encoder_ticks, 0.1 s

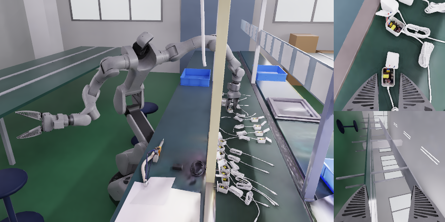R joints -103 -8 34 -135 -34 -70 -34, 46 -789 266, 0 -98 18, -13 18 98, 119. L joints -74 41 -131 -80 76 6 39, 206 713 32, -14 7 -99, 41 91 0, 57. Base. Head 32 44. Camera 1405 -888 822, -73 56 -39, 61 79 0
879,1957,2435,514,1658,1254,1662,119,1207,2518,558,1132,2909,2118,2496,57,0,0,2048,2412,2545

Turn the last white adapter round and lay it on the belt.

879,1957,2435,514,1658,1254,1662,119,1210,2519,555,1133,2909,2118,2494,58,0,0,2048,2412,2545
